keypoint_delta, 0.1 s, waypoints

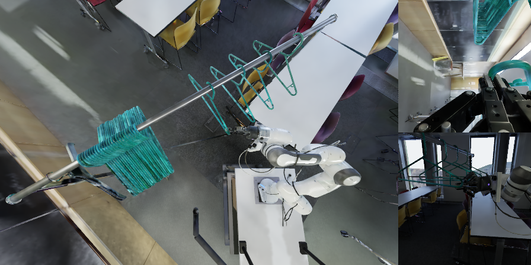R 159 691 152, -99 3 14, -3 -100 2, 6. Camera 1329, 0 98 19, 100 0 0

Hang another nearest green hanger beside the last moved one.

R508495497499488501500500499
